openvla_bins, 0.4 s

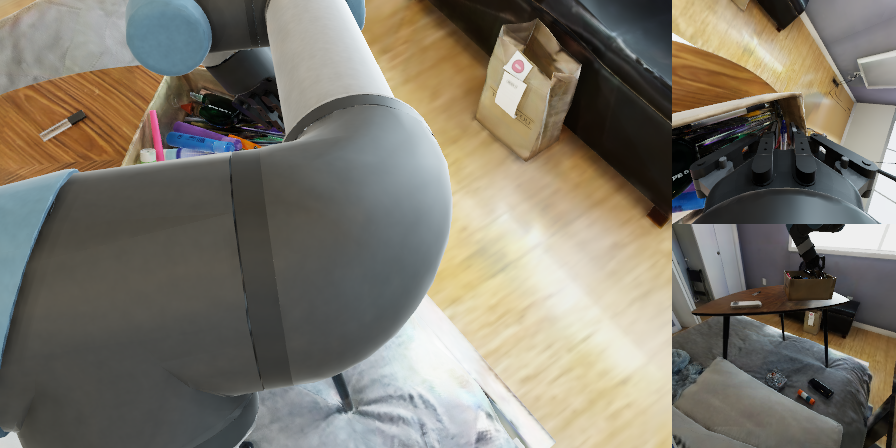R -39 -114 868, 54 59 60, 72 4 -69, 20. Camera 788, 0 -49 -87

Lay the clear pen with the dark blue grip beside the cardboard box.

128 128 128 128 128 128 1
